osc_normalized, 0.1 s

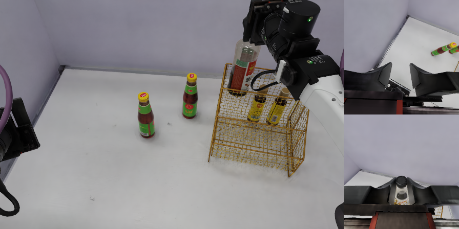R 519 -142 411, 97 25 -1, 25 -97 1, 30. L 183 359 322, 78 40 -48, 45 -89 0, 54. Camera -107 -1 777, 64 7 -77, 10 -100 0

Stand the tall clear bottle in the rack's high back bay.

[0.001, -0.001, -0.086, 0.000, 0.000, 0.000, 1.00, 0.000, 0.000, 0.000, 0.000, 0.000, 0.000, -0.29]
